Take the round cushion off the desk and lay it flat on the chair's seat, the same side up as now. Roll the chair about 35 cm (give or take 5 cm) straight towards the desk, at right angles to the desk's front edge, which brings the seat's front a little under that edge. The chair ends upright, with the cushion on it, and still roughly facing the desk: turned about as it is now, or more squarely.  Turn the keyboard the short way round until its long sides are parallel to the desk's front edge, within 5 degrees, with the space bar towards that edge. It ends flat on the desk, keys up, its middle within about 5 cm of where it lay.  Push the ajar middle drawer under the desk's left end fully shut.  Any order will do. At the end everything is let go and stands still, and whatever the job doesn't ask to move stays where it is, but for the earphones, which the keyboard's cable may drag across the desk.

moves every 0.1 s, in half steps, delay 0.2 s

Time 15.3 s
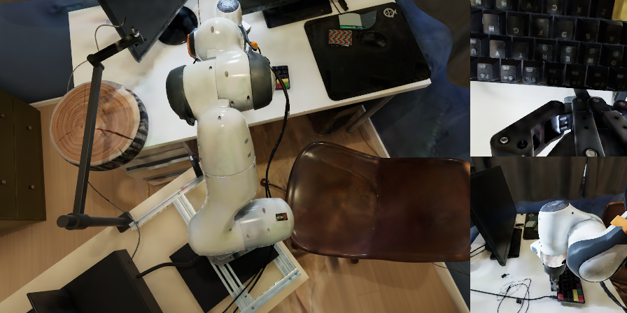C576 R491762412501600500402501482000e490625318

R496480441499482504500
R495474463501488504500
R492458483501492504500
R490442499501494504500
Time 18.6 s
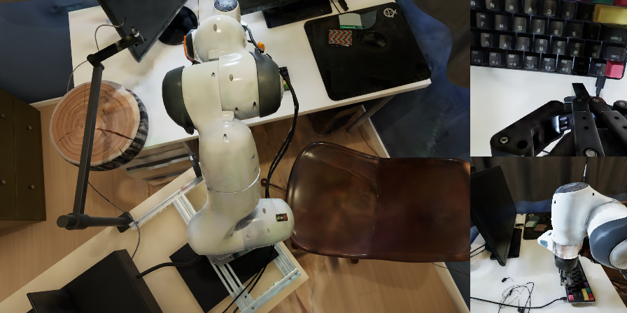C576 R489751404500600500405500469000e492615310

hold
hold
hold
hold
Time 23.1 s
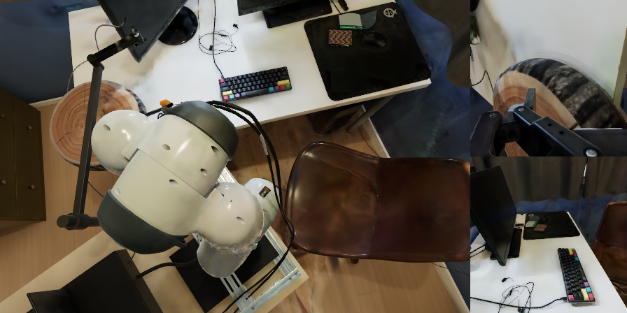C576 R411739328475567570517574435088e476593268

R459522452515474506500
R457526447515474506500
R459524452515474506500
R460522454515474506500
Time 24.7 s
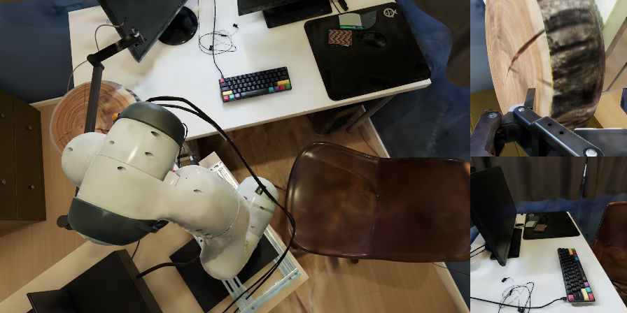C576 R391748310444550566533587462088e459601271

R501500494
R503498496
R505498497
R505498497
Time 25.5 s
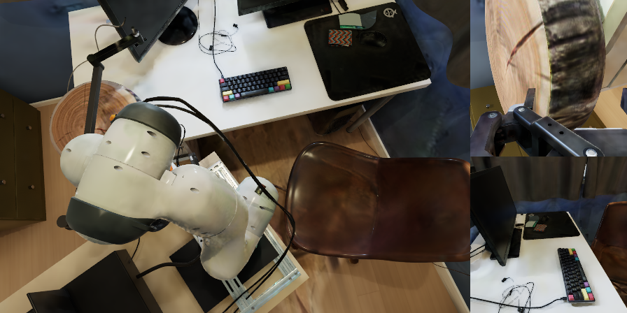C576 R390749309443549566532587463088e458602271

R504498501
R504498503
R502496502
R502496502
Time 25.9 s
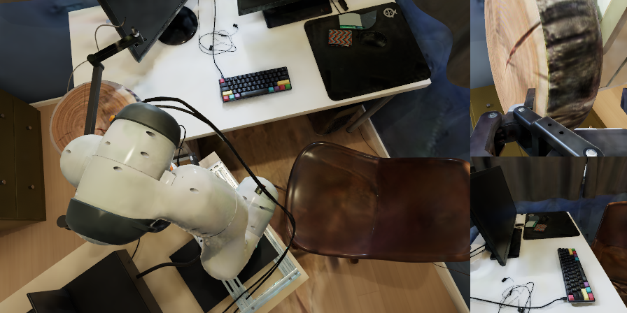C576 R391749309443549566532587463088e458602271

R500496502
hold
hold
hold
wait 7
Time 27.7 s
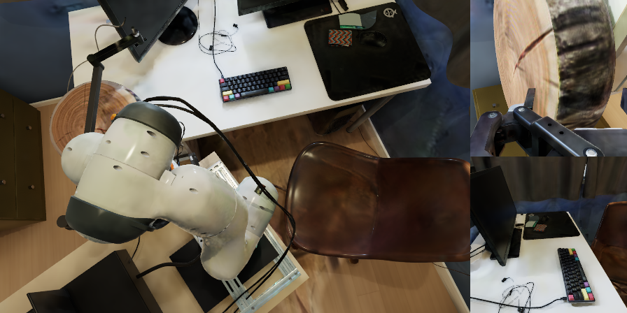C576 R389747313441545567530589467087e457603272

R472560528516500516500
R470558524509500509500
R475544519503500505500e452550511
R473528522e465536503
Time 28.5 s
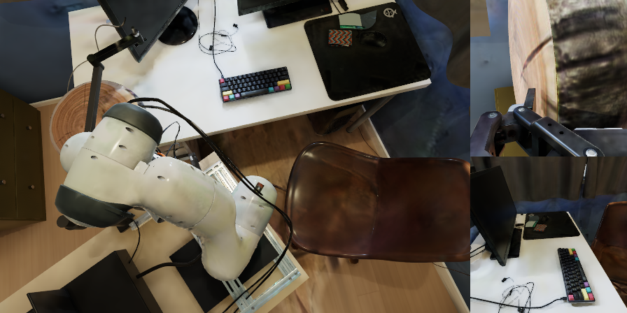C576 R383752321437530572520595477087e446614276

R486528514500500500500
R483528518e474526500
R484526516e474526496
R484526512
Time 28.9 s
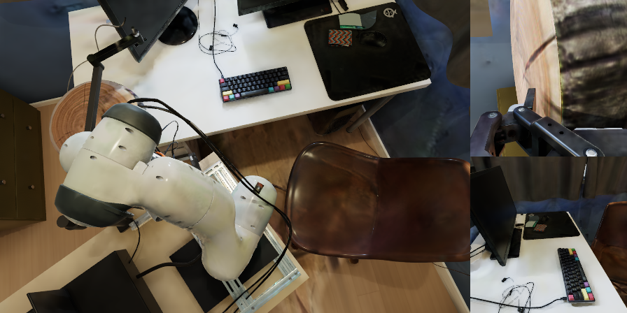C576 R382752322437529572519596478087e445615276

R487526506
R491526505
R493526505
R493526503
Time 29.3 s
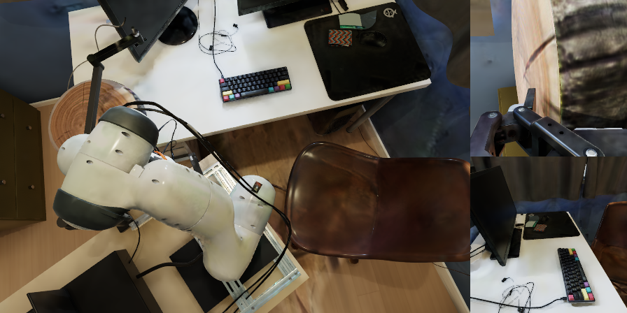C576 R381752324437528572519596479087e444616275

R495524503
R498520502
R500512500
R500504500
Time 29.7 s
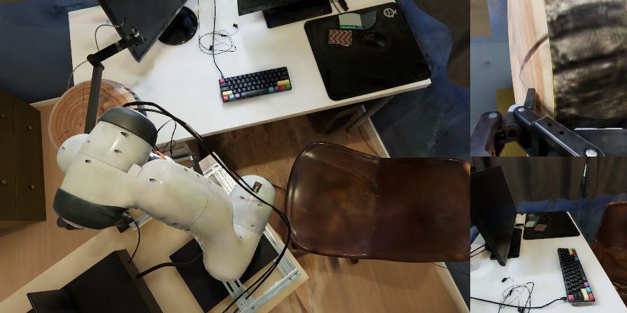C576 R380754324437529572519596478087e443617276

hold
hold
hold
R500498498500500500460
R500498498500500500460
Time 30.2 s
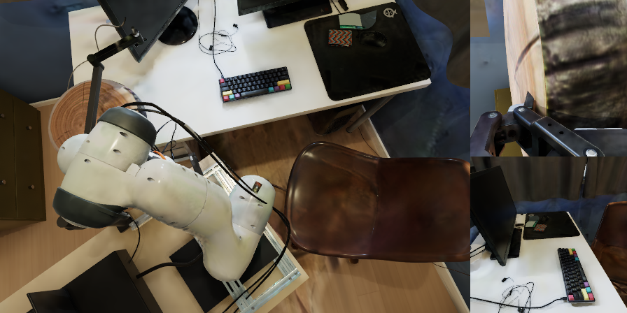C576 R380756324437530572520596478087e442618276

R500498498500500500460
R505504497500500500460
R505504497500500500460
R505504497500500500460
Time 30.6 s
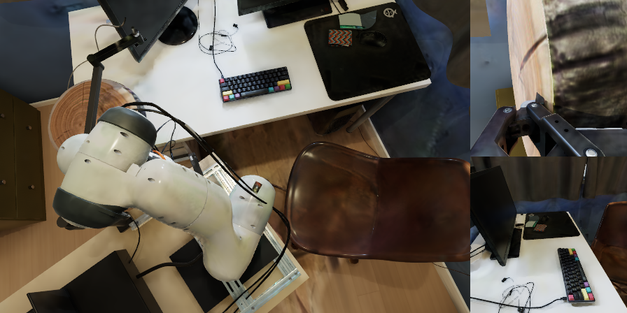C576 R379755324437529572519596478070e442618276

R505504497500500500460
R504504499
R504504499
R504504499
R504504499
R504504499
R504504499
R507486495502500502490
R509470491
R514438486507500505490
R517406482511500510490
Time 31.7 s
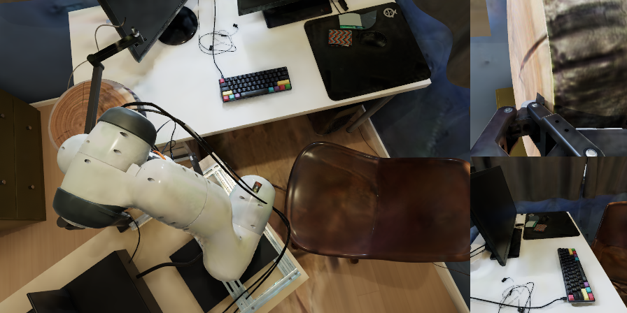C576 R379755324437529572519596478069e442617276

R517374480514502512490
R515346482518502517490
R507362491516504514490
R505388497512504512490
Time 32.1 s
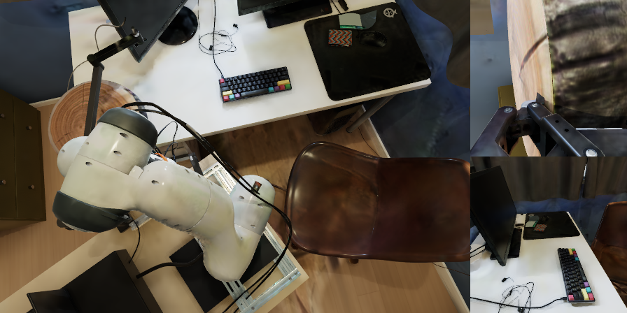C576 R382751321436527572518596480069e444614274

R503416505511504508490
R501434508509504505490
R499444508509504505490
R497446510509504505490
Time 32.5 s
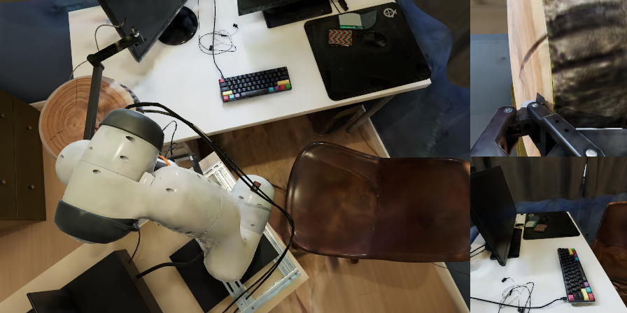C576 R383742319435524572515597482069e449608271

R495450507509502505490
R495462503508500503490
R498478500
R500492500
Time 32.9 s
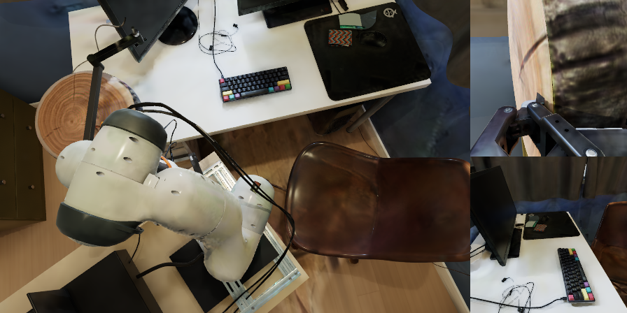C576 R383737320435520574513598484069e451606270

hold
R500506500
R498508500
R498506502
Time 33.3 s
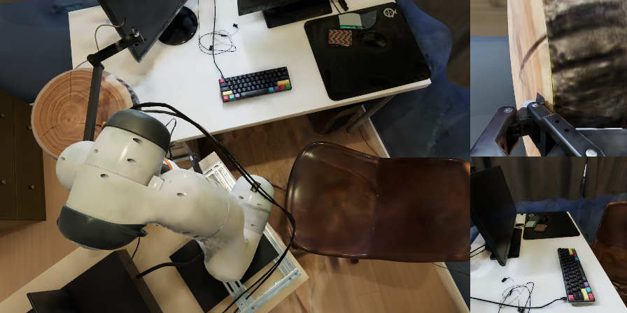C576 R383734320435519574512598486069e453605269

R496506501
R525496494502512502490
R553488485501522504490
R572480478503528507490
R583474472503532508490
R589466472503536510490
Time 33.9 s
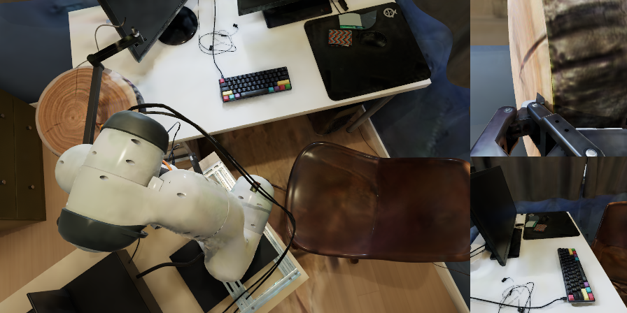C576 R388734320441518579510598486069e453605268

R580464475500532512490
R582462478500536512490
R586462480501538510490
R571468486501532510490
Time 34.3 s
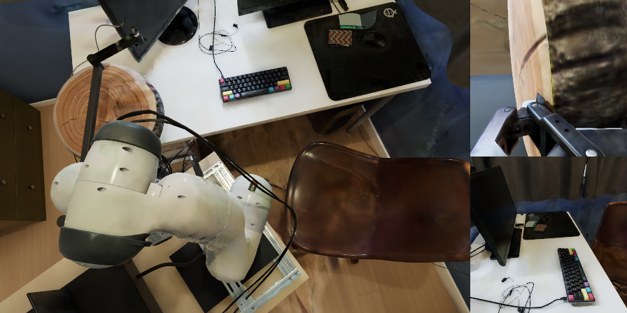C576 R401731316456514589506599487069e453604263

R572470488501536508490
R578472495501540506490
R559478496499532506490
R558480504499534504490
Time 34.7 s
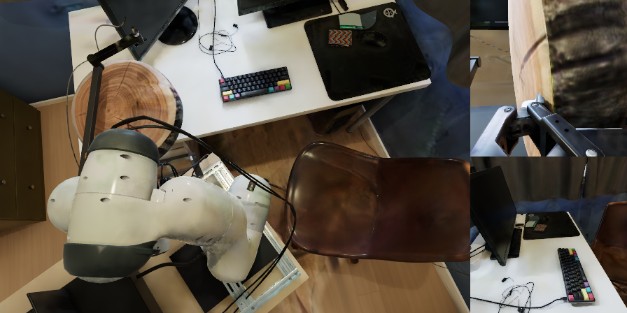C576 R413727314474512596503599488069e455602259

R565482511500538502490
R553484512500532502490
R554484518500532500490
R559484525500536500490
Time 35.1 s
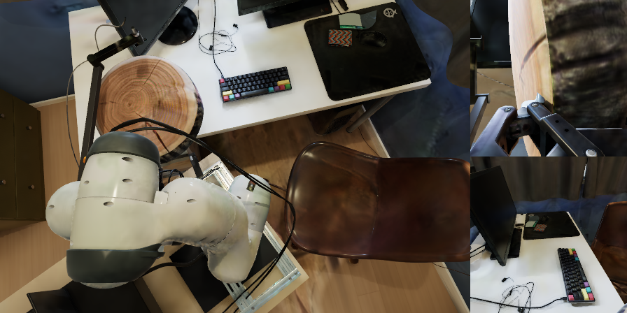C576 R425725314493512599500599488069e456601258

R558486529500534500490
R565486538500536500490
R571488543500538500490
R573488543500538500490
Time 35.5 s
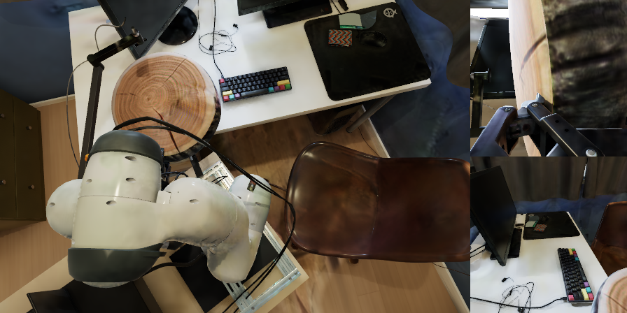C576 R435724316510511599499599489069e457600259

R577488543500538500490
R579488544500538500490
R579488544500538500490e523494538
R583488544500538500490e525494538
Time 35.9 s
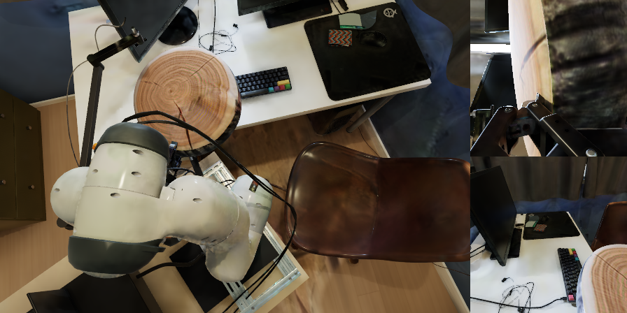C576 R448723321528510596498599490069e458600262

R585490543500538502490
R585490541500538502490
R586492537500538502490
R588494535500538502490
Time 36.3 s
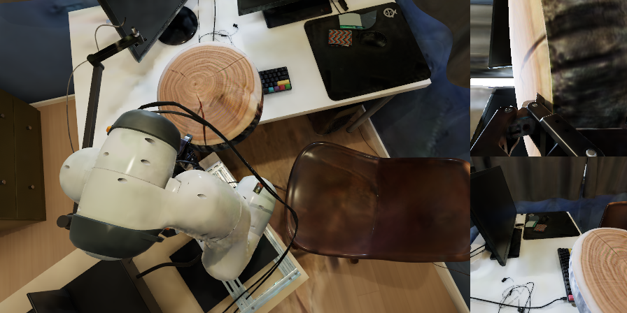C576 R462722327545509589497600491069e460600267

R590496533499538504490
R561498525499528504490
R561500523499528506490
R566504520499530506490
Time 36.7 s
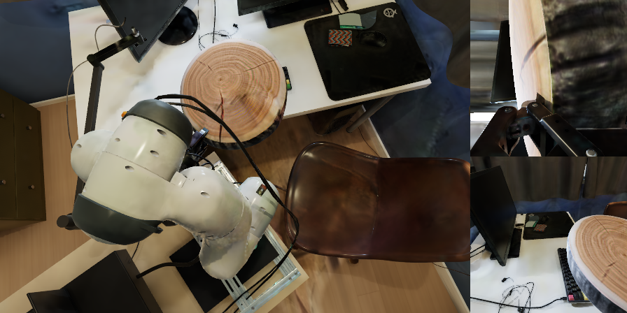C576 R476721331560507579497600493069e462600271

R580506522499534508490
R560508521497528508490
R564512517499530510490
R569514514499532510490
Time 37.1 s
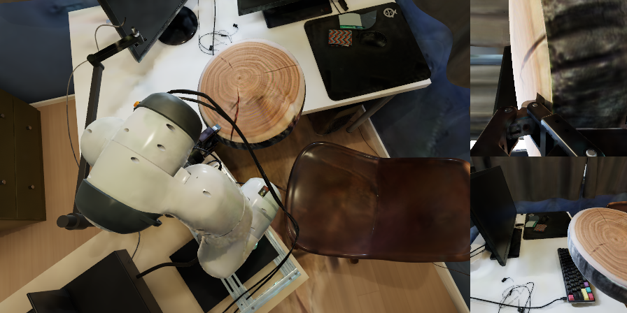C576 R487721333571506570497600494069e464600275

R581516512499534510490
R561514511499526508490
R566518507499528510490
R570520504501530510490
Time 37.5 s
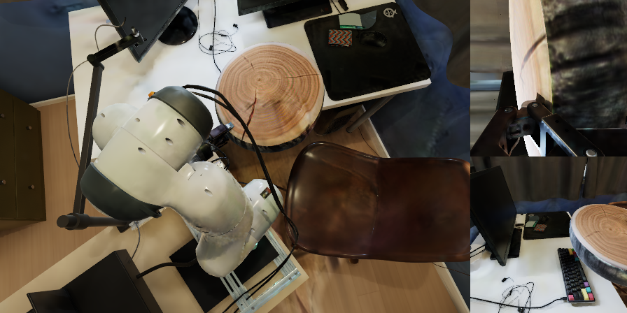C576 R498721334580507559495600495069e467600278

R583524502501534510490
R564522503501528508490
R567526500503528508490
R572530494503530508490
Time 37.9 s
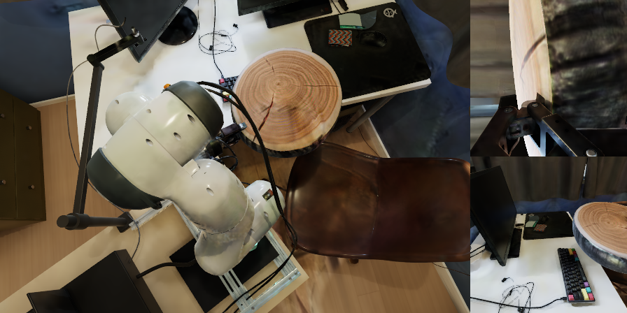C576 R509723333587509548493600495069e470600282

R582536490503534510490e525514548
R565532495503528508490e522514544
R570538492505528509490
R570542490505528509490
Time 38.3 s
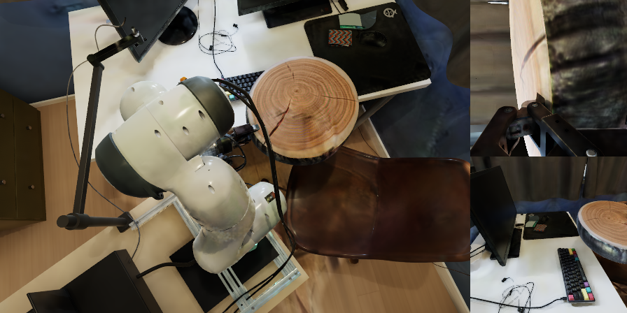C576 R520724331593510535491599495069e473601285

R579546485505530509490
R564540491505524507490
R566544489507526507490
R570550488507526507490
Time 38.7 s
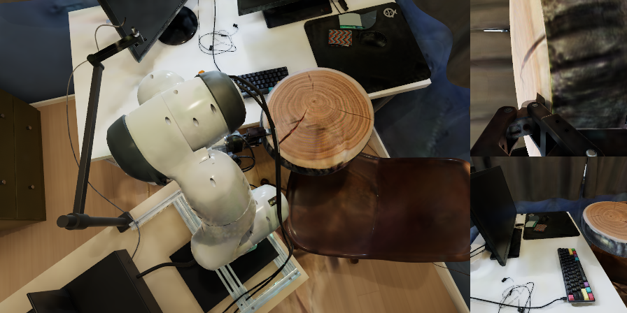C576 R531728327597512522488599496069e476602290

R579556483507528507490
R566548487507522507490
R567552485505522505490
R569558486505522505490
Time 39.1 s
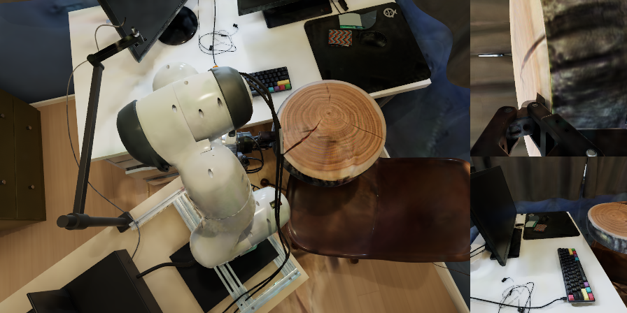C576 R541732323599514509486599498069e479604295

R575564483507524507490
R564556489507520505490
R565562487507518505490
R565568483505518505490
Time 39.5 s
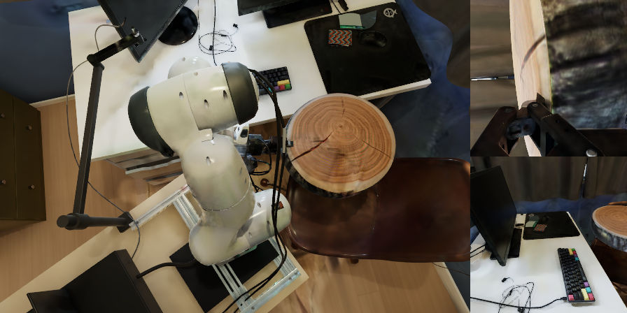C576 R550738318599517497483599500069e481608301

R570576478505520505490
R561566485506516503490
R561572485506516503490
R559580484506516503490e533570565
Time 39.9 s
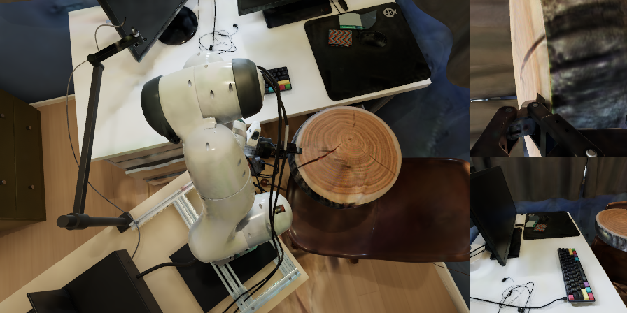C576 R557745313597519487481598502069e484613307

R562588479506516503490
R553578483506514503490
R551584481506512503490
R547592483506512503490
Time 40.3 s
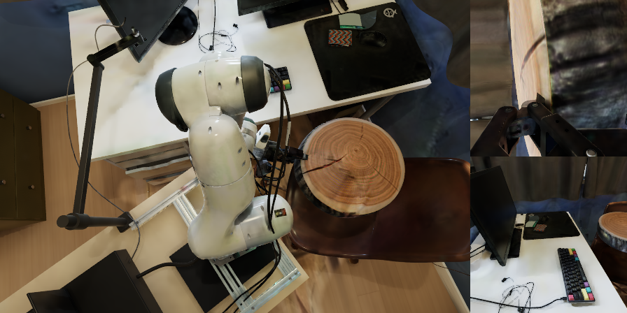C576 R564753309596520478481598504069e487621314

R550600479506512503490
R543586484506510501490
R543592482506510501490
R541598482506510501490
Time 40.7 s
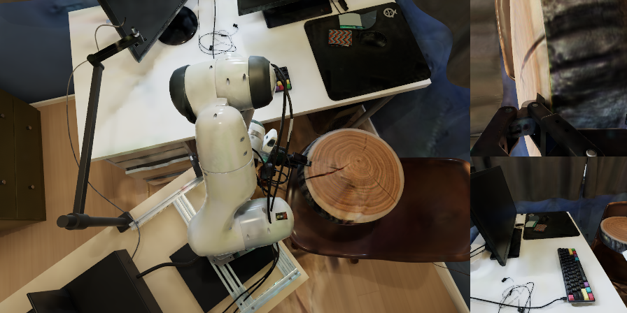C576 R569763304593521472479598505069e491630321

R539606479506510503490
R535592483506508503490
R531596480506508501490
R527602482506508501490
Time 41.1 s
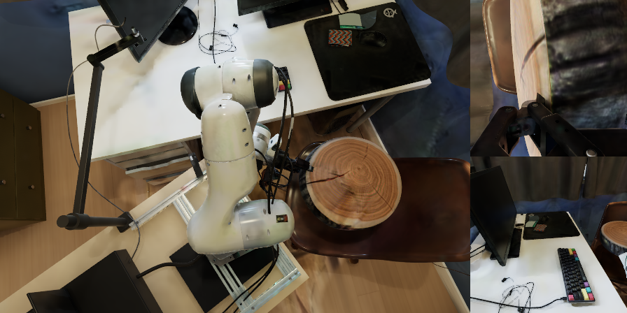C576 R573774301592522467479597506069e494641326

R525612479506508501490
R521598483506508501490
R517602480506508501490e536594515
R513606482506508503490
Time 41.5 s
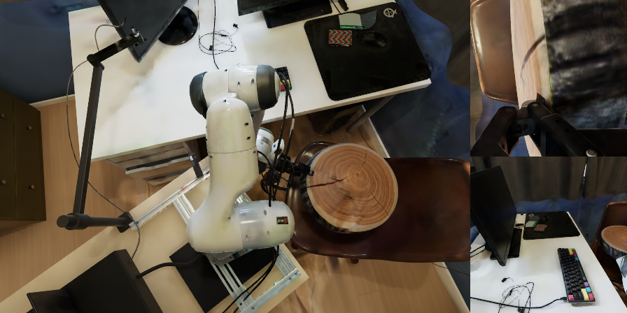C576 R575785299591523465478597507069e496652330

R511612481506510503490
R512598484506508501490
R510592485506508501490
R508584487506506501490
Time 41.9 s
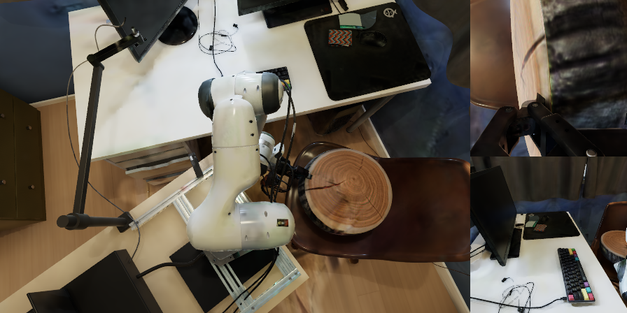C576 R576797298590524463477597507069e499663331

R503576490506504501460
R501568490506504501460
R503562490506504501460
R503558490506504501460
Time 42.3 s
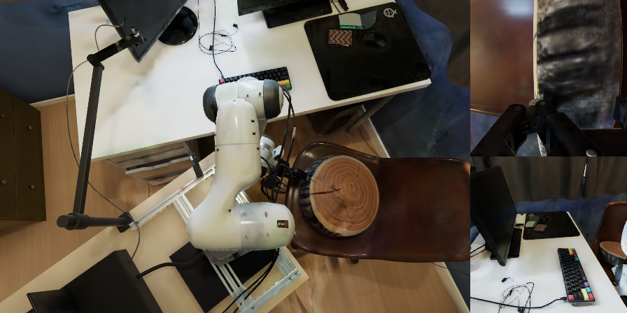C576 R576805297589524462477597508057e501671332

R506556489504504501460
R506554489504504503490
R504552488504504503490
R504552488504504503490
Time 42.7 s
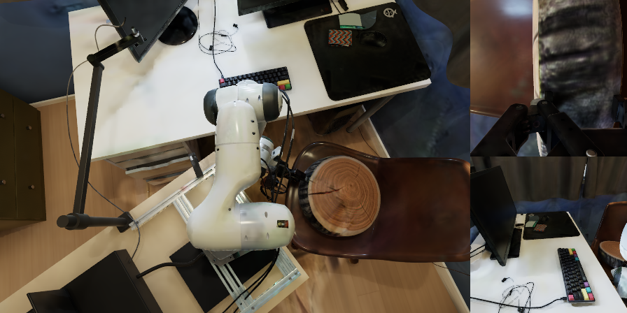C576 R576809297589524462477597508055e501675331

R504548488504504503490
R506542487504504503490
R506538487503506505490e529524496
R506534487503506505490e529520496
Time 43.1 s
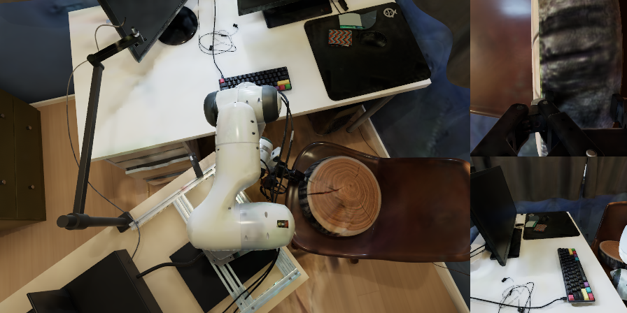C576 R576812298590524462478597508054e501678331

R506532487503506505490
R504530484503504505490
R504528486503504505490
R504522488
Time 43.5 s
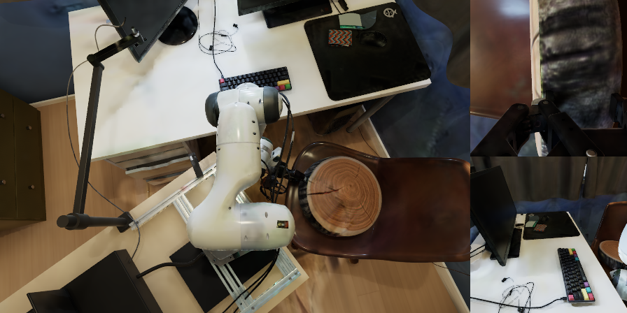C576 R576813298589524462478597509053e502679331

R503516496
R500510502
R499504504
R497502506
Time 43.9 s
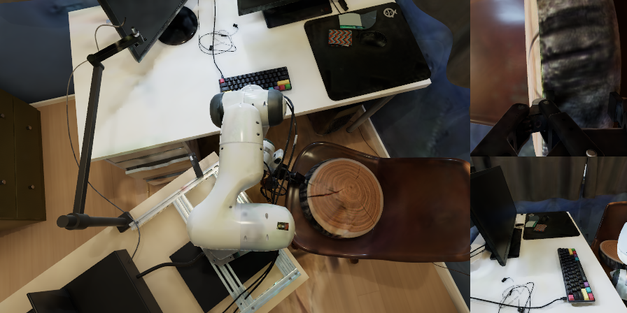C576 R577816295588525460477597509053e504681331

R497502506
R497500504
hold
R498498502
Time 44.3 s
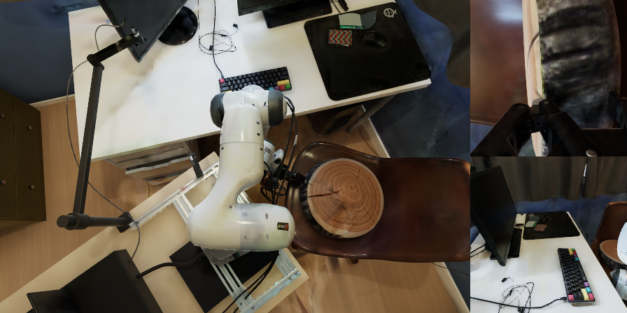C576 R577817296588526460476597510052e505681331

R500496502
R500496502
R500494502
R500494502
R500494502
R500494502
R500494500
R500494500
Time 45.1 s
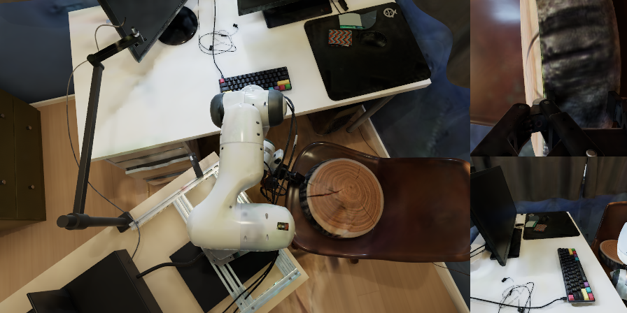C576 R577817296588526461476596511052e504681331

R500494500
R500494500
R500494500
R493496503505500511536
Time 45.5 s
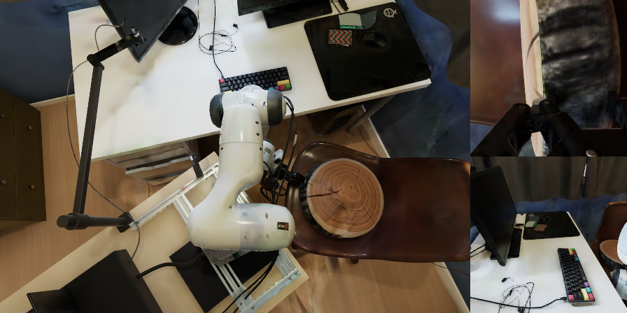C576 R577817296588527461476596511052e504681331

R485498508511500524536
R476500511515500535536
R474492510517502539529
R462484511516504541519
